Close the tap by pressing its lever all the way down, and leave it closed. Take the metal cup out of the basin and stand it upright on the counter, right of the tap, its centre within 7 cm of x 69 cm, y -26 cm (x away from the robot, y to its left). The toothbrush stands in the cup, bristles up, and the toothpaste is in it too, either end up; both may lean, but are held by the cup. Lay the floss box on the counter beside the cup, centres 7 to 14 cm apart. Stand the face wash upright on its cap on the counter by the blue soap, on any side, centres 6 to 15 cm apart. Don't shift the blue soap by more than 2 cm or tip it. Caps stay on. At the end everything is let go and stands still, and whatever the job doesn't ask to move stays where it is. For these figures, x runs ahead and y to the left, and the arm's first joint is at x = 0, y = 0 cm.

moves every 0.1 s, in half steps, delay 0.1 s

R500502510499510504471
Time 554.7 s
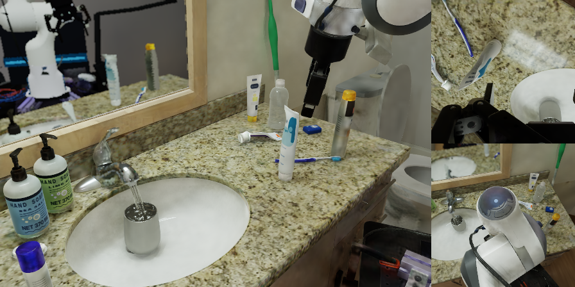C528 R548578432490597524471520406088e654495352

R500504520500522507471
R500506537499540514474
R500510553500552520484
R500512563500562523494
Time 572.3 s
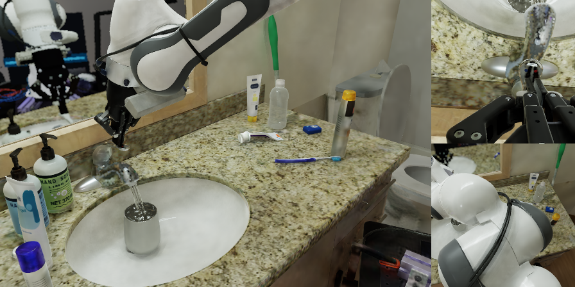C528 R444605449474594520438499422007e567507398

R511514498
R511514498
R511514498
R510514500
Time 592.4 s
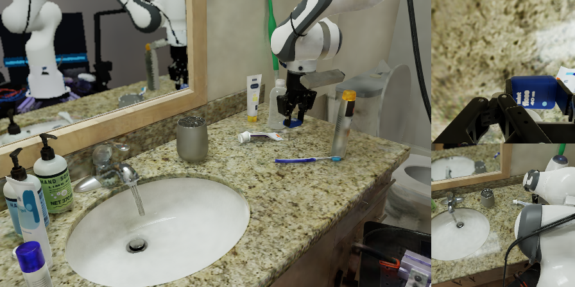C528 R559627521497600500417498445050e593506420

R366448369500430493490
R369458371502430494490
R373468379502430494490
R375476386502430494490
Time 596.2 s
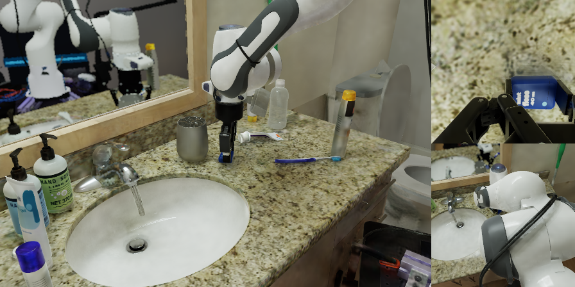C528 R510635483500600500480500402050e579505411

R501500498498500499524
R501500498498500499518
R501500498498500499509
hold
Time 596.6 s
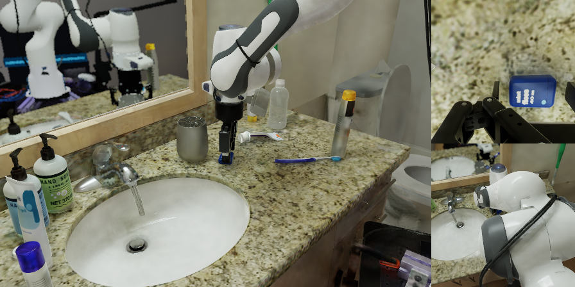C528 R510635483500600500480500402074e579505411

hold
hold
hold
hold
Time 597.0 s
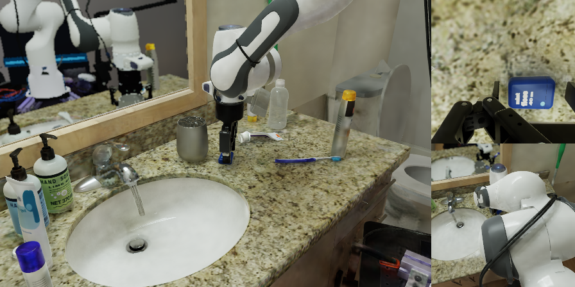C528 R510635483501600500480500402074e579505411

hold
hold
R501470506501494498500
R503440512501490496500
R513424540502468487483
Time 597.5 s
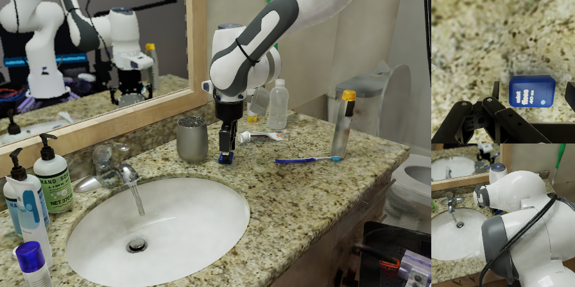C528 R510634483501600500480500402074e579505411

R522420567502450477483
R530438590504434468485
R532462604504426465500
R525484606504426465500
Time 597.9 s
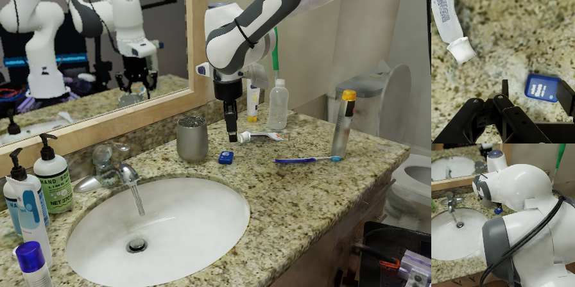C528 R515621491513599504503504400057e580504410

R519500604502428467500
R510508590500438470500
R504510578498446476500
R496510552498464486500
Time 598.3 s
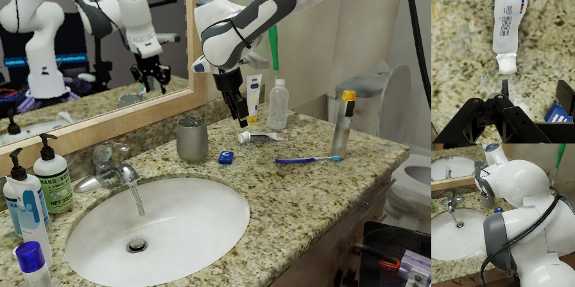C528 R520617505527595513535503406057e578508414

R490512533498478493500
R490512517498486496500
R492512511497490498500
R491512508498492499500
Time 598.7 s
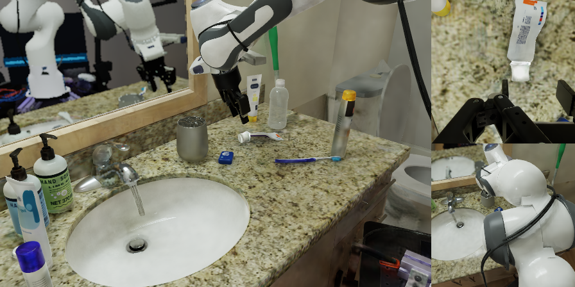C528 R520617509531594516544501410057e576511416

R491514506497494500500
R491514506
R492512504
R493506502
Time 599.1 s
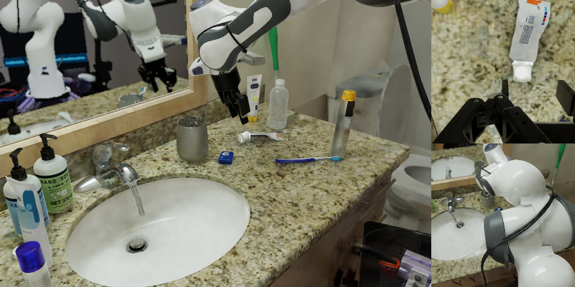C528 R520618510531594516547500411057e575512416

R494502501
hold
R500498497
R500498497
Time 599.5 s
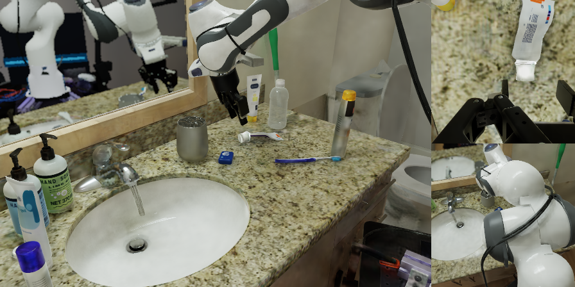C528 R519619511531594516547500412057e575513417

R501500496
hold
hold
hold
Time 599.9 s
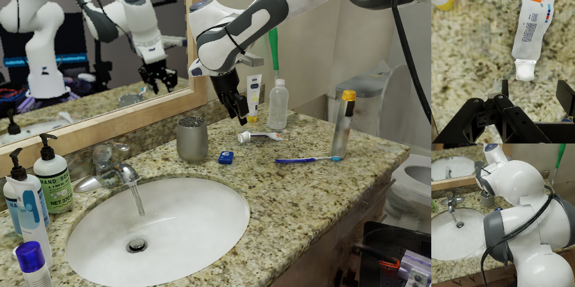C528 R519619510530594516547500412057e575513417

hold
R506524502
R510548503
R515568506
R517582508
R517576510
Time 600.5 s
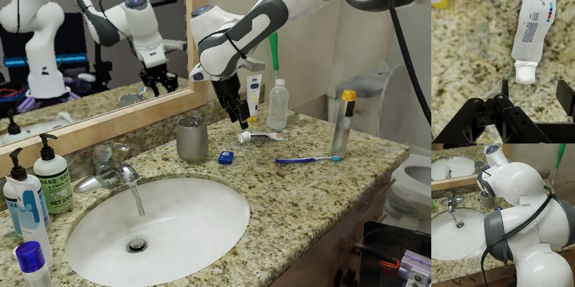C528 R520624511530594515547499412057e574514418

R516566509
R513550510
R511538508
R508524506
